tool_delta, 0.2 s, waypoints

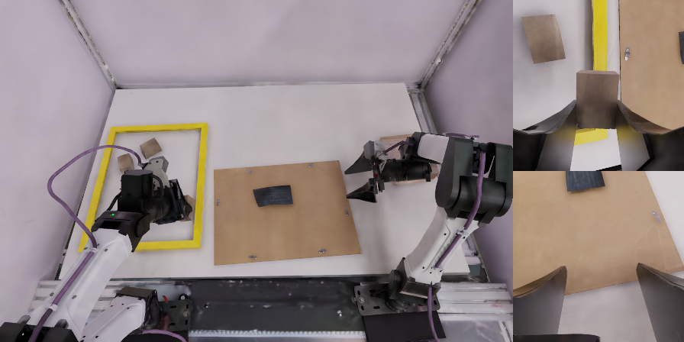R 249 790 425, -93 35 7, 9 2 100, 76. L -221 759 337, 23 75 63, 95 -31 2, 39. Camera 856, -2 86 51, 100 3 0

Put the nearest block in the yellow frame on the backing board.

R499500501500499500499 L504520501521495533461
